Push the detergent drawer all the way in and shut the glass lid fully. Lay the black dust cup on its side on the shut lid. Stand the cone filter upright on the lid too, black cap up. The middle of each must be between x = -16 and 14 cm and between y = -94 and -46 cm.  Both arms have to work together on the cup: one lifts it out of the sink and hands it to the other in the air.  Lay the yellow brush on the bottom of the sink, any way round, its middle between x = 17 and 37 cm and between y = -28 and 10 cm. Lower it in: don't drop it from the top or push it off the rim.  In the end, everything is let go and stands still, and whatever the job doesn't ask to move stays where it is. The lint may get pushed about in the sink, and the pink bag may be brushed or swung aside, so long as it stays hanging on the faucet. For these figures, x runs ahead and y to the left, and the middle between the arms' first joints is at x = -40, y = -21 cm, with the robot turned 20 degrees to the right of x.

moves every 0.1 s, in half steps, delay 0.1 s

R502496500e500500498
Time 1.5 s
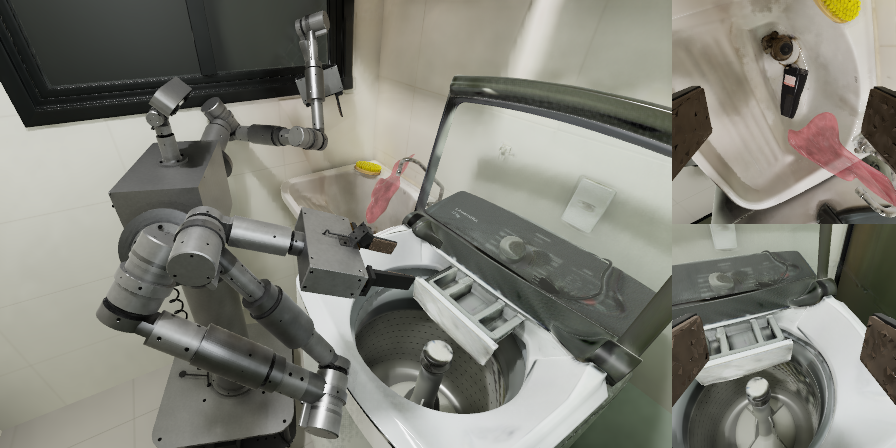C534 R524589351592535514516499401078e496642334 L495592555529596505595470512078e483592498

R510490503498500498500e499500490
R519480509495500491500e497502477
R528470516493500489500e496502465
R533466525492498487500e498496455
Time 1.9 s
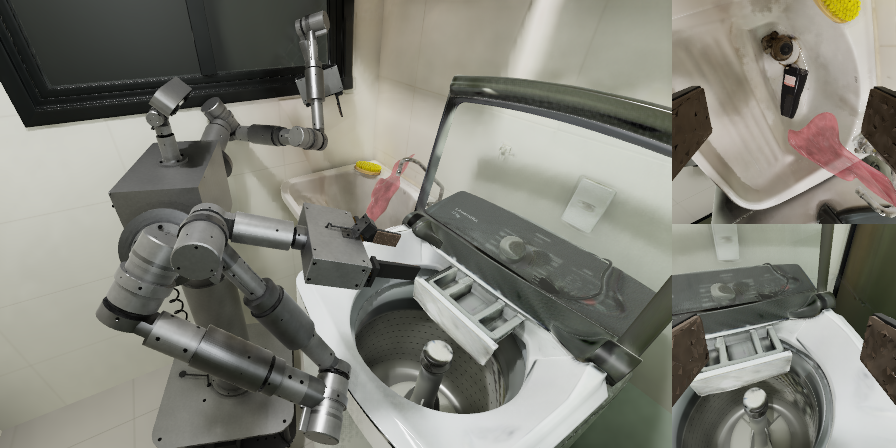C534 R528584354594530514516495401078e496642329 L495592555529596505595470512078e483592498

R539464537488494484500e495496445
R544470550486492484500e492492436
R546478563488490486500e491488428
R547494573487486490500e490482424
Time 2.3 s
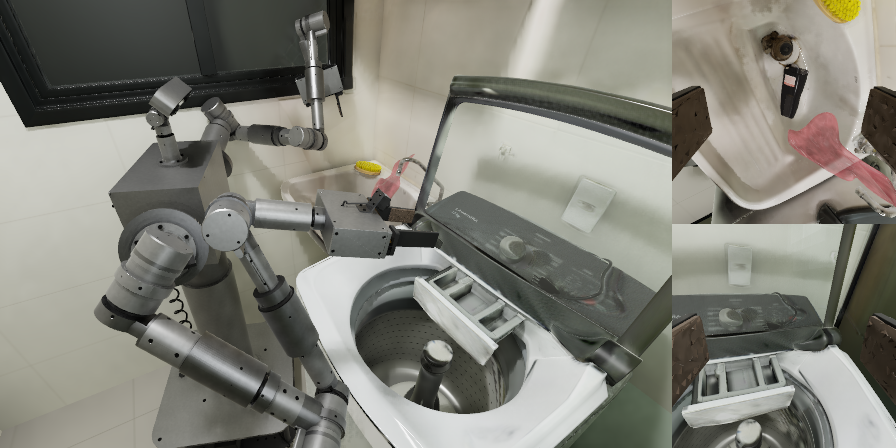C534 R536577365596519519522484404078e494640317 L495592555529596505595470512078e483592498

R550514581487484492500e485480417
R552540583488484496500e477478414
R550568581490482503500e473474412
R549592573491482509500e469468411
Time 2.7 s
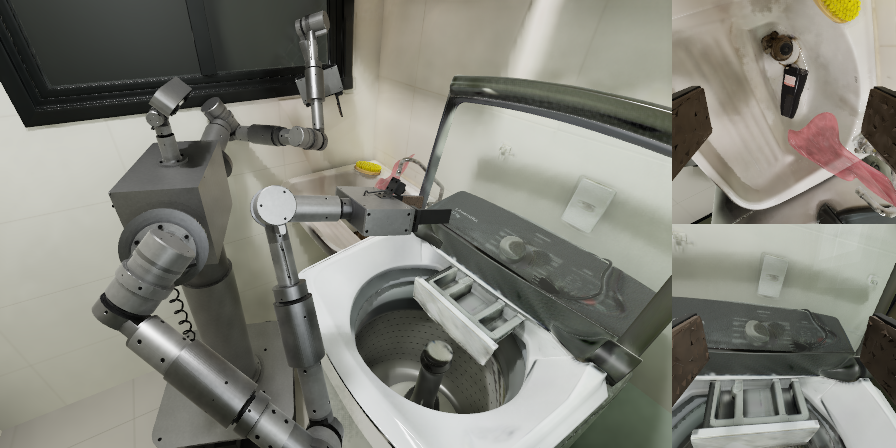C534 R546584385593518531535476410078e490635299 L495592555529596505595470512078e483592498

R547616559494484513500e467464413
R543632540496486518500e463460416
R538646519497490522500e460456422
R533652498499494524500e459454428
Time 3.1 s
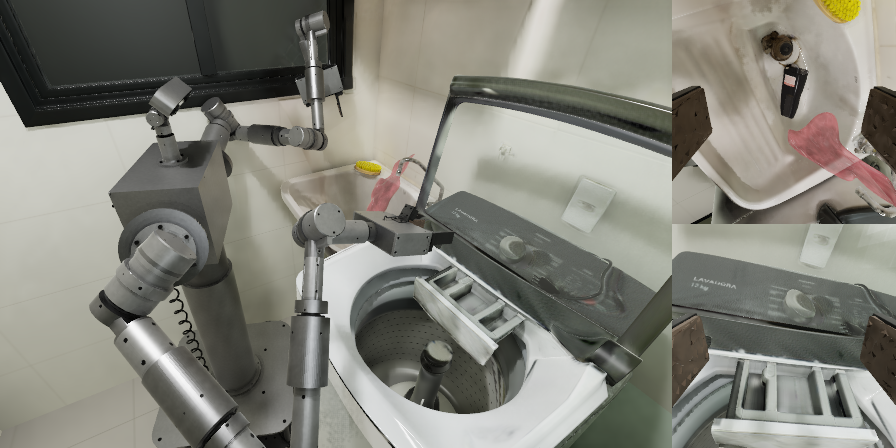C534 R554611395585531541549479415078e483627282 L495592555529596505595470512078e483592498

R527652479501496524500e459454432
R521646462503500525500e457454440
R517634450503502525500e462454449
R511618445503504523500e465458457
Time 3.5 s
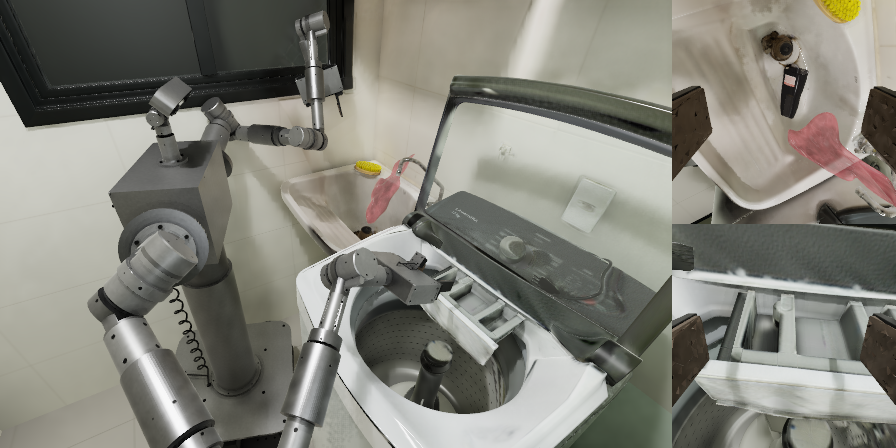C534 R558642390577546544554491416078e475617270 L495592555529596505595470512078e483592498

R508598442504506519500e470462466
R505578448502506514500e475470473
R503554460501506508500e482478482
R501530476501504504500e489488491
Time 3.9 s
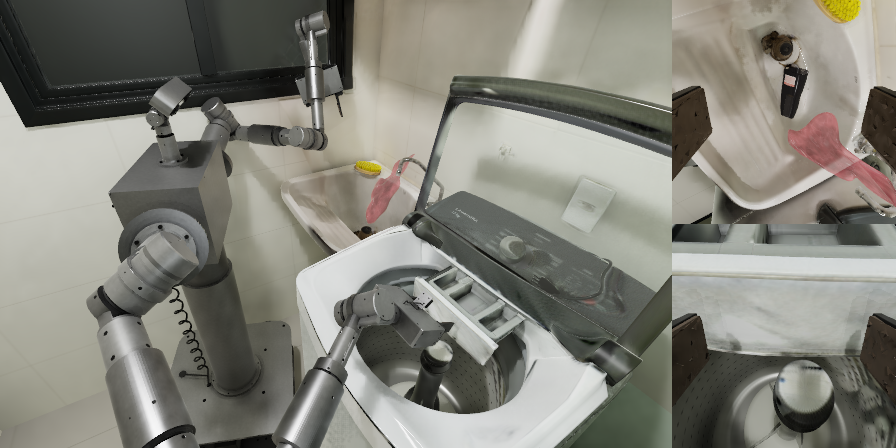C534 R559660380573554543551500414078e470611263 L495592555529596505595470512078e483592498

R504510488e495496495
R503502496
hold
R504498499
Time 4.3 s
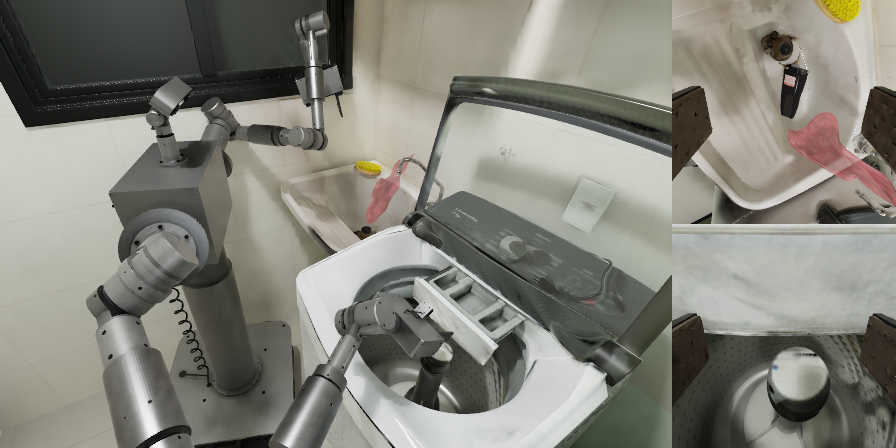C534 R559661379573554542550500414078e472611265 L495592555529596505595470512078e483592498

R504498499
R504498499
hold
R531500512e520514517
R593500543e562540552
R631496576e593554587
R604496570e578540579
R543496538e535516539
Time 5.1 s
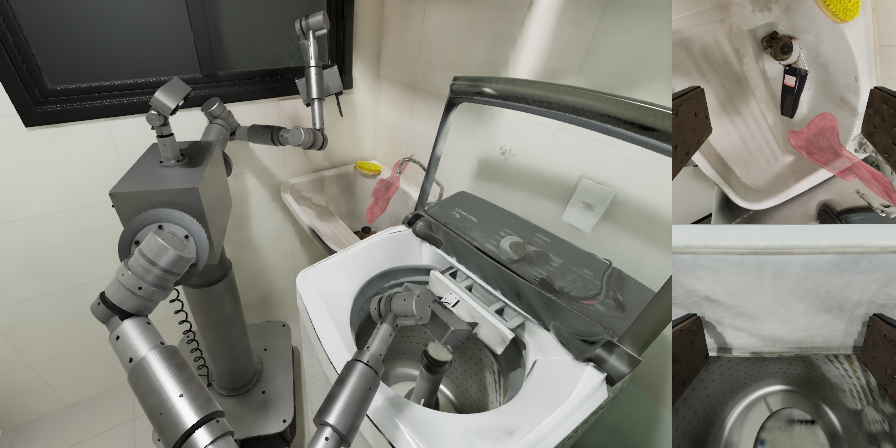C534 R580661389573554541549500413078e481617273 L495592555529596505595470512078e483592498

R507498511
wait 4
R506500503
R509500505
R509498507
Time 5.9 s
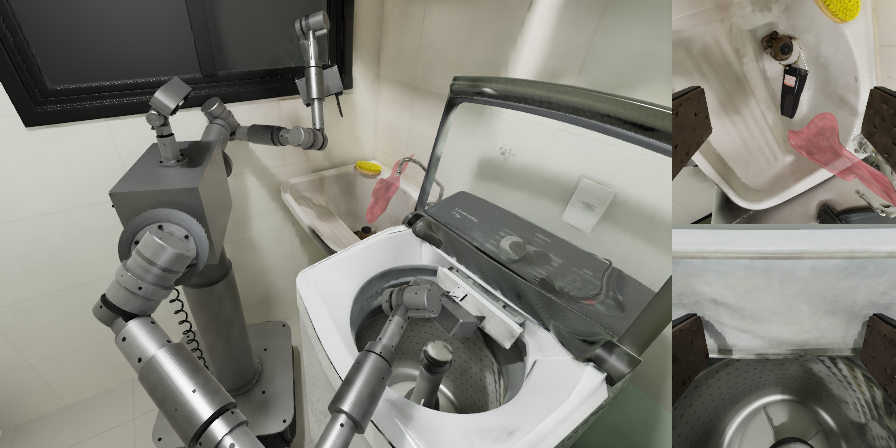C534 R582661390573554542549500413078e485619277 L495592555529596505595470512078e483592498

R507500505
R505500505
R505498505
R505498505
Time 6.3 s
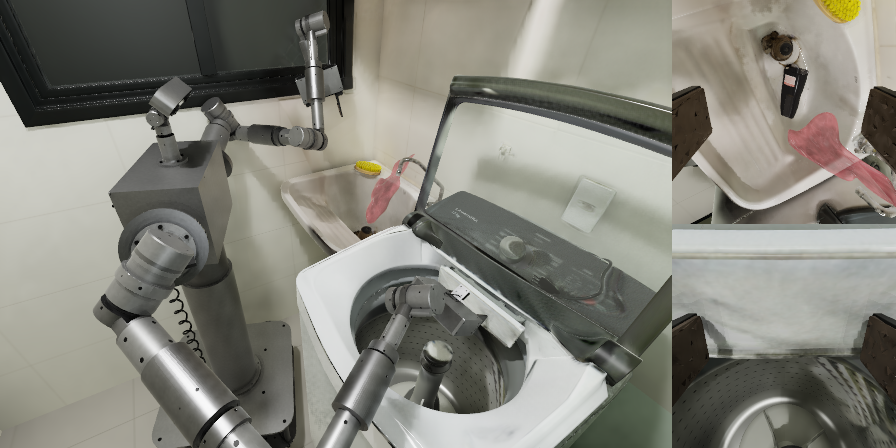C534 R583661391573554542549500413078e486619278 L495592555529596505595470512078e483592498

R505500505
R505500505
R506500503
R504498503
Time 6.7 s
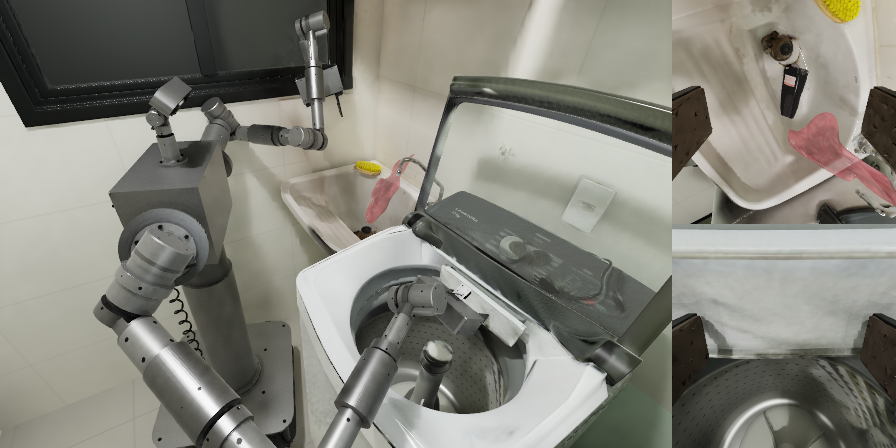C534 R585661392573554542549500413078e486619279 L495592555529596505595470512078e483592498

R502498502
R504500503
R506500503
R503498504
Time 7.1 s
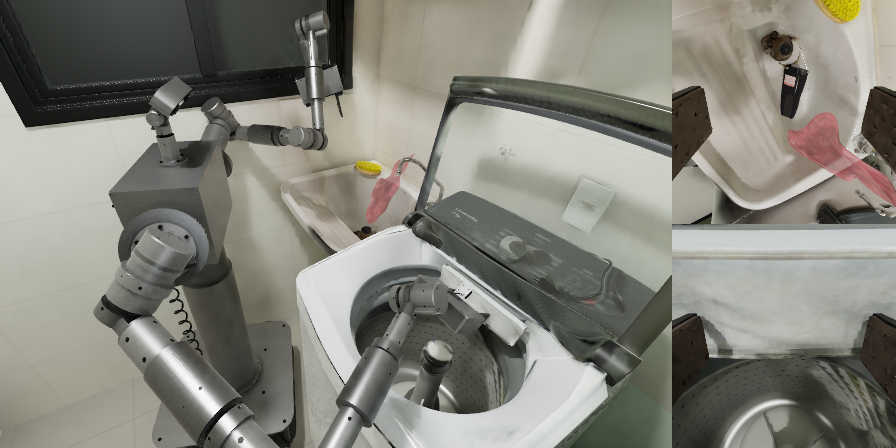C534 R585661392573554542549500413078e487619279 L495592555529596505595470512078e483592498

R503498504
R505500505
R507500507
R509500507
R509502507
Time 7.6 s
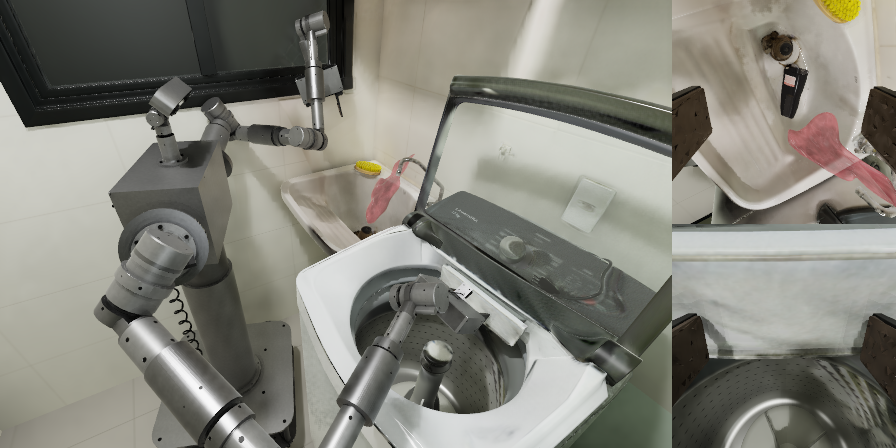C534 R585661392573555541549501413078e487619279 L495592555529596505595470512078e483592498

R509502507
R500500500500500500500
R500500500
R510512501
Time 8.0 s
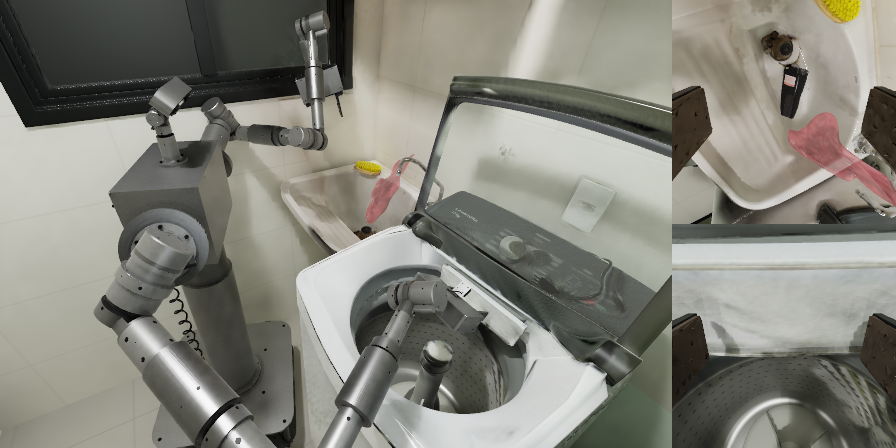C534 R585661391573555542549501413078e486618279 L495592555529596505595470512078e483592498

R496504499
R494512497
R492504497
R496502497
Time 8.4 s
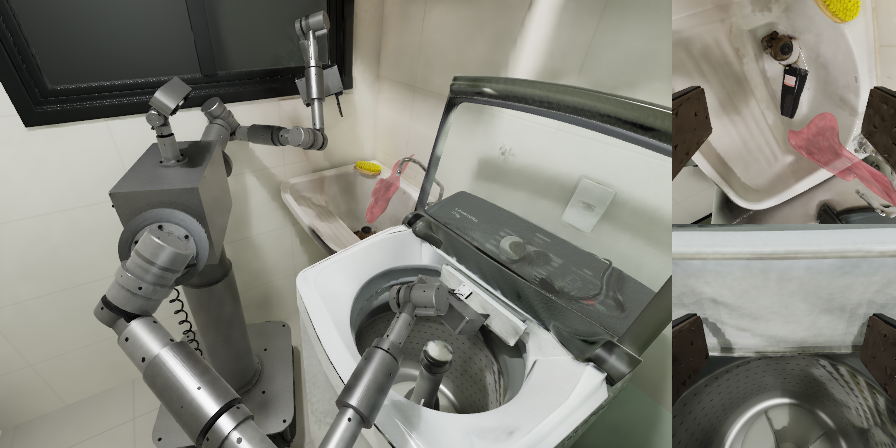C534 R584661392572555542550501413078e486618279 L495592555529596505595470512078e483592498

hold
hold
R499496492e495500495
R500486468502504500500e482494482
R498472437504508503500e465486463
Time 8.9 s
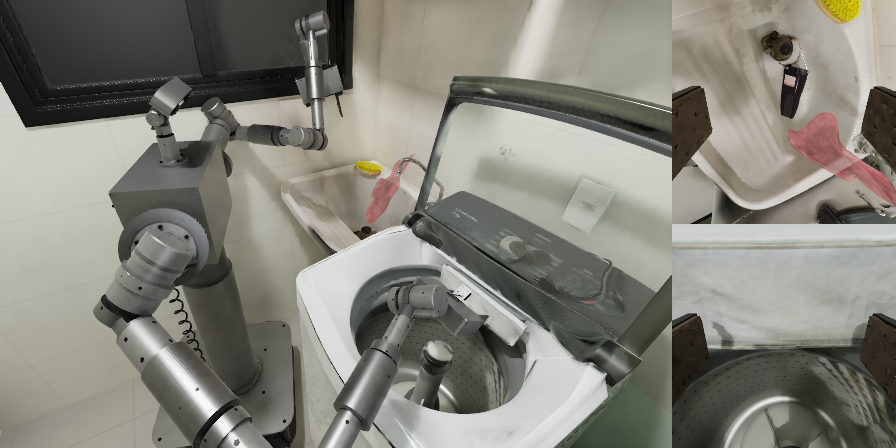C534 R584661389573555542549501413078e484618277 L495592555529596505595470512078e483592498

R496458411505510505500e448476449
R491440388507512505500e434462437
R481426381505512505500e424448434
R471410379503510504500e416432432
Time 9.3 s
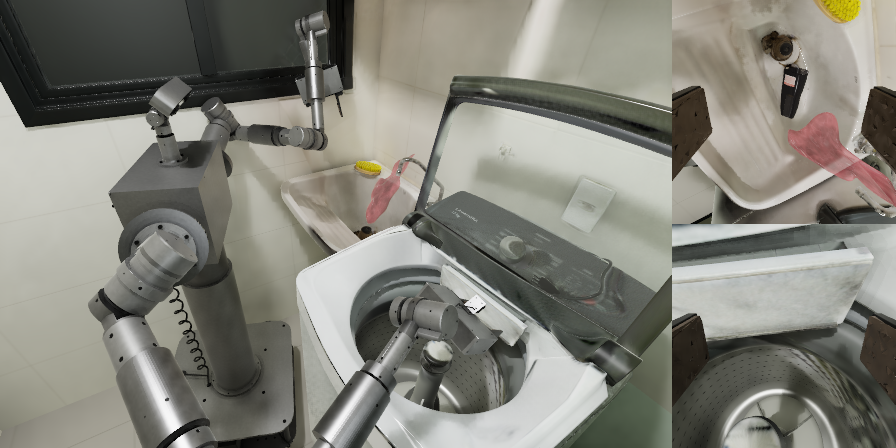C534 R582647367574555539542507409078e471609265 L495592555529596505595470512078e483592498

R460396392502506502500e413416438
R449388413498502500500e416400449
R441388440492496499500e424388462
R435394473488490500500e436380478
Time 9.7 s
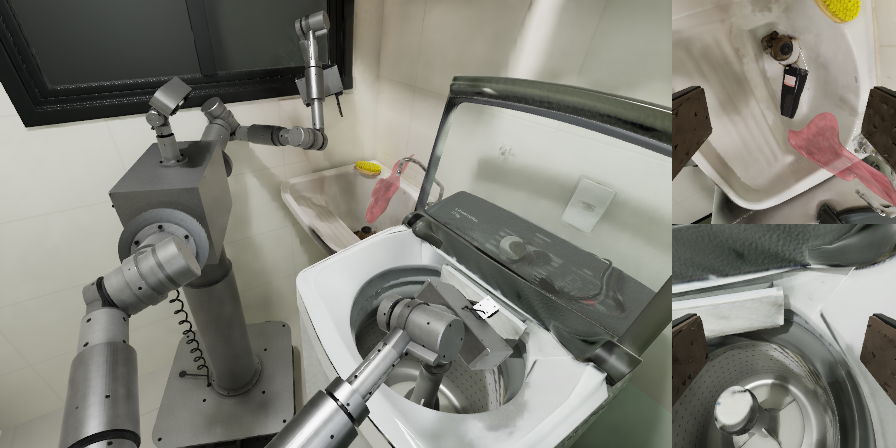C534 R572624349575555537541506409078e455591255 L495592555529596505595470512078e483592498

R429406505488486500500e448378493
R427422531486484502500e461384505
R427444547485482504500e476392515
R432462556485480504500e485406520
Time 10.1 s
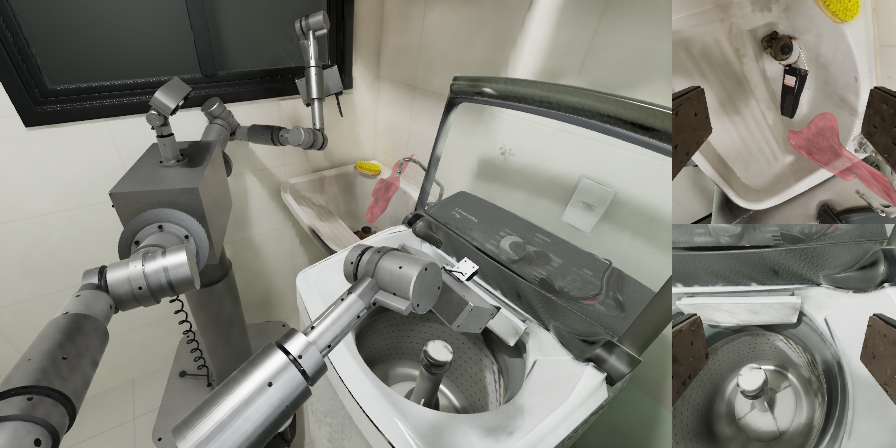C534 R556606355569560540552498414078e447568254 L495592555529596505595470512078e483592498

R443482553487482506500e497424524
R456490545491486507500e501444520
R472498527493492505500e502466512
R489502509e501486504
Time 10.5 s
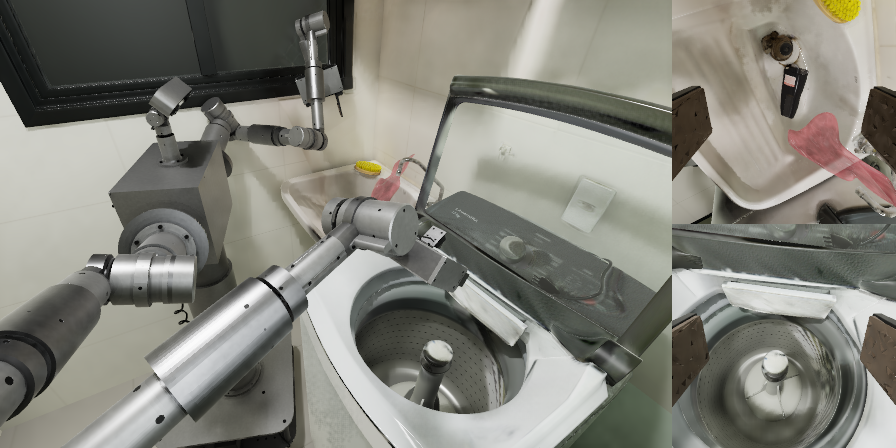C534 R547603364563565543560494421078e446556258 L495592555529596505595470512078e483592498

hold
hold
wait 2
R506494497502502500500e500500500
R524472487504510499500e503490504
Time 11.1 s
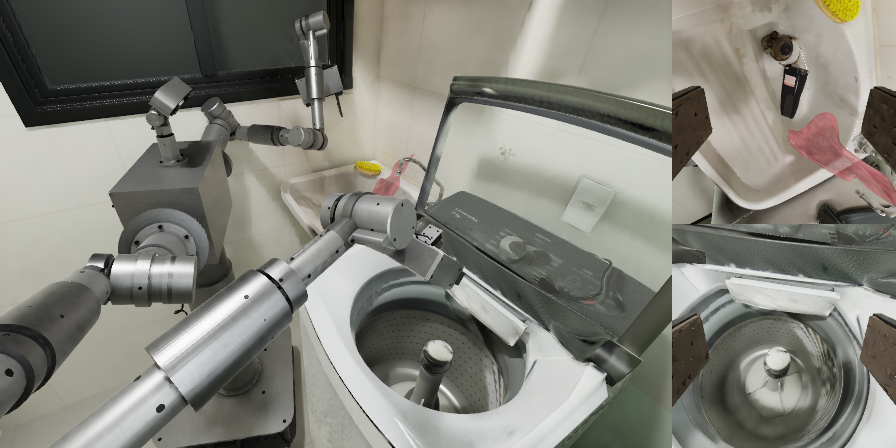C534 R546603365562565543561494421078e446553259 L495592555529596505595470512078e483592498

R548442476506520499500e506474513
R566408470508528497500e513458524
R577388466512534498500e518450531
R583366470516538498500e525444540
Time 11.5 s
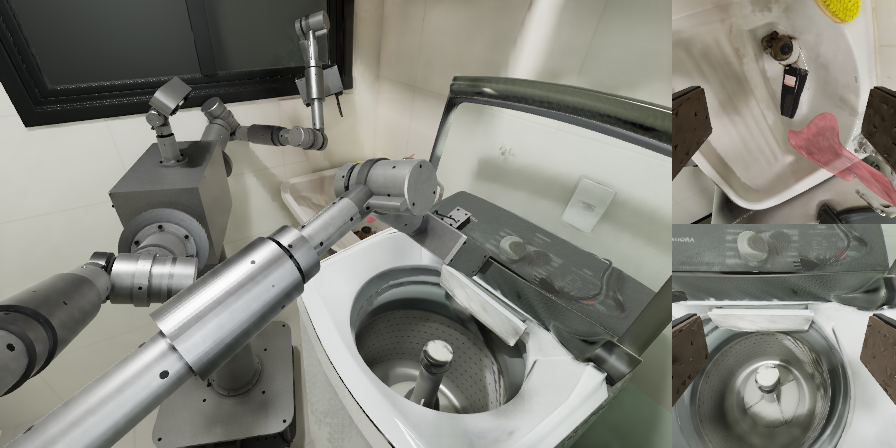C534 R557588359569563536547499412078e448548262 L495592555529596505595470512078e483592498

R581350482522540499500e534440549
R577342496530540500500e541440556
R571338513536540501500e548442565
R561346530542538503500e555448572
